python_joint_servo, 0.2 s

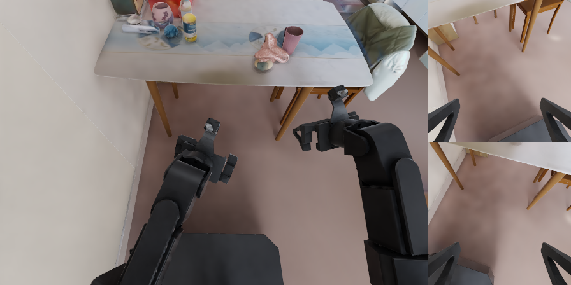R joints 0 18 -3 -113 -22 11 69, 516 -246 148, 67 17 -72, 27 -96 3, 99. L joints -9 1 -25 116 -9 -1 -58, 454 30 127, 72 -26 -65, -38 -92 -6, 99. Torso joints 53. Base. Camera 218 24 573, 50 0 -86, 1 -100 1
right.servo_j([0.001, 0.308, -0.046, -1.966, -0.377, 0.193, 1.199])
right.gripper.move(0.099)
left.servo_j([-0.160, 0.024, -0.433, 2.024, -0.149, -0.014, -1.020])
left.gripper.move(0.099)
torso.move(0.053)
base.move(0.000, 0.000, 0.000)

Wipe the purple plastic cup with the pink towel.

right.servo_j([0.007, 0.327, -0.055, -2.001, -0.425, 0.196, 1.258])
left.servo_j([-0.173, 0.050, -0.508, 2.043, -0.172, 0.016, -1.063])
